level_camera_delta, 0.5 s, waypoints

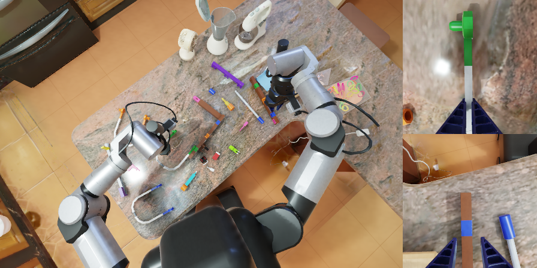R 330 887 261, 19 91 -38, -90 0 -44, 27. L -171 912 108, 7 99 9, 78 0 -63, 8. Camera 960, 0 99 17, 100 0 0

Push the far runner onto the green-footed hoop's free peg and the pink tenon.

R510546488500500500501 L500500500500500500492
